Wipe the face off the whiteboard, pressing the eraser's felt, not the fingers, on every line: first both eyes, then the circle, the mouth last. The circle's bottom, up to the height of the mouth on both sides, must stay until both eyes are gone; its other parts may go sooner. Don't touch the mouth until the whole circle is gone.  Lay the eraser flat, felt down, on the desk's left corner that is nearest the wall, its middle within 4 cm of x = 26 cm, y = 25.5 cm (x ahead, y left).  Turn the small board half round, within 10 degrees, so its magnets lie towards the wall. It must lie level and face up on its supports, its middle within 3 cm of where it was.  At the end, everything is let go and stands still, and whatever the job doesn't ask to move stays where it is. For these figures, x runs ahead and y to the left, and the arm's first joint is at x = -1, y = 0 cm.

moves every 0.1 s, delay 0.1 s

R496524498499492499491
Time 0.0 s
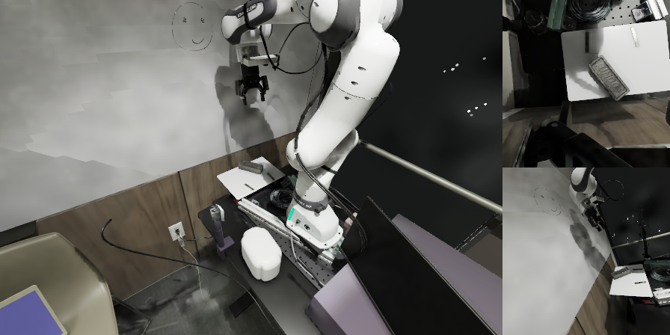C538 R500589477515596477414501449088e552504392

R493549496499484499492
R490570496498477498494
R490582495498473497500
R490584496499472496500
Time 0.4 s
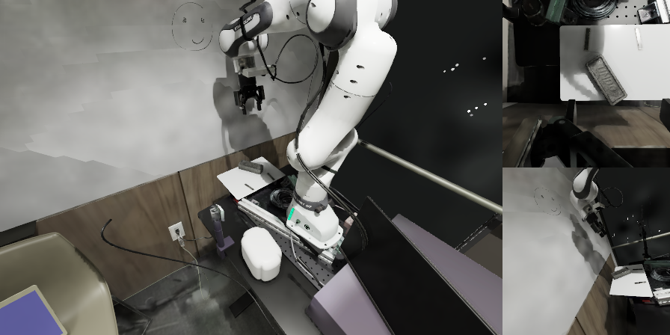C538 R498601475518596478422501438080e550504395

R490582496499471496500
R491580497499471497500
R490579497499471497500
R492574499499474498500
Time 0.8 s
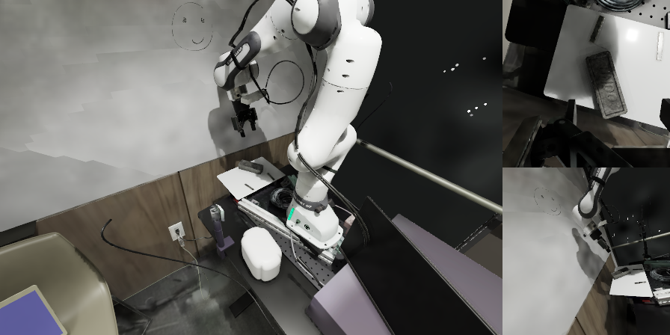C538 R494624473526595482439502421080e543505401

R493569499499478498500
R495557501499484499500
R497548503499490499500
R498529504500494500500
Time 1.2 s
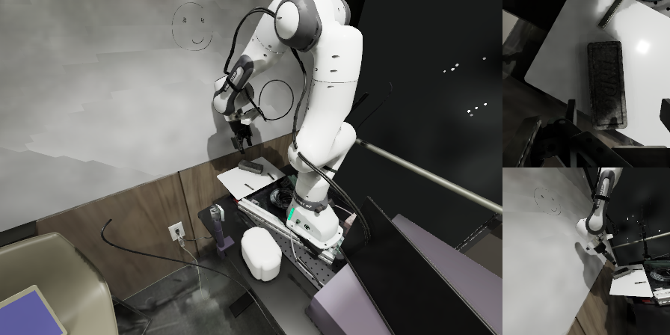C538 R492647471532594487459502409080e534509411

R499515505500496500500
R499504505501497500500
R499498506
R499497506
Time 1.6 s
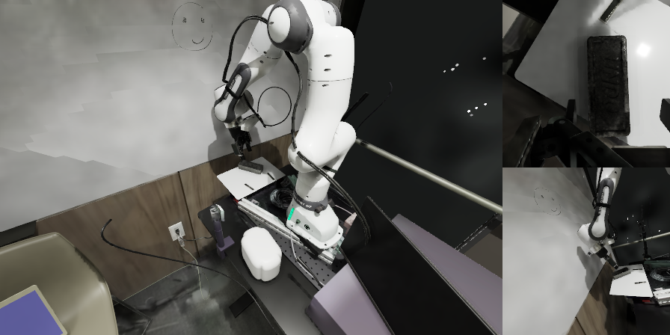C538 R492653471533593487461501408080e531511415

R499497505
R499497504
R499497503
R500498502
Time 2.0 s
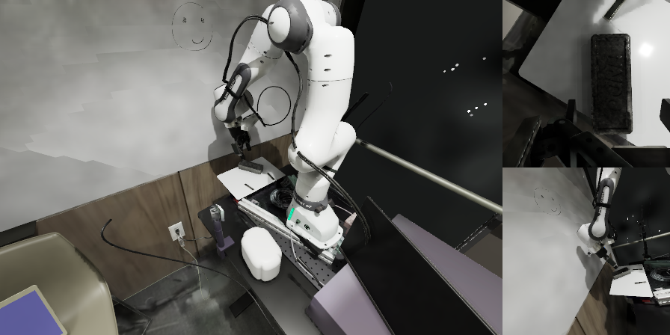C538 R492653472533594488462502407080e531511415

hold
hold
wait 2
R506517496
R511535493499499501500
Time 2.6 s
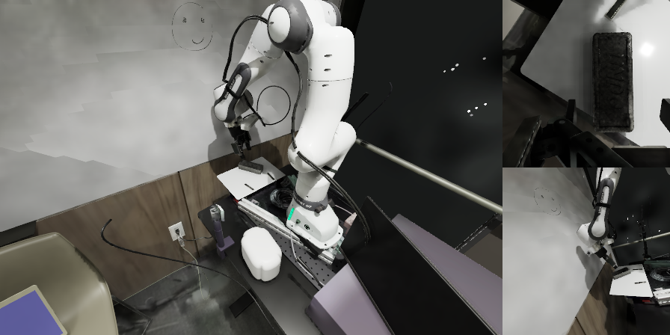C538 R492653473533594489463502407080e531511416

R515545492
R516550491
R513541493
R510532496
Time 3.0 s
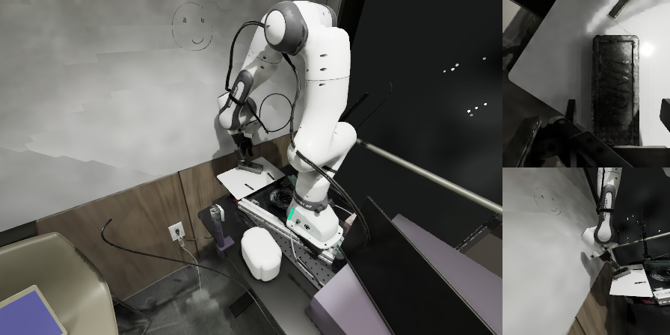C538 R495663471532594489465501406080e529513419

R506520498
R504512500
R503507500
R503505500
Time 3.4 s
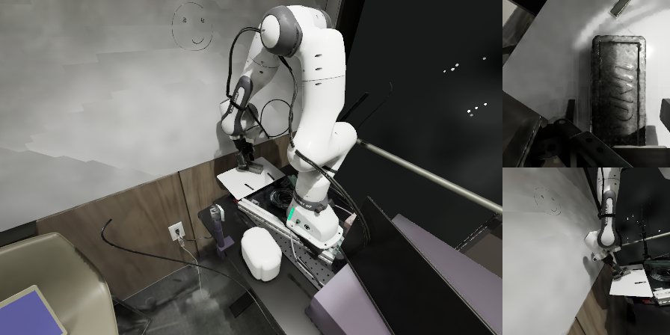C538 R496668470532594488465500406080e527515422

R503505500
R503505500
R503505500
R502504499
R500503499
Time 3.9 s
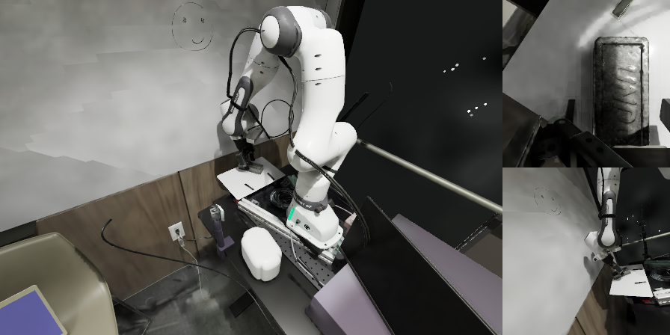C538 R497669470532594488464500407080e527515422

R499501499
hold
hold
hold
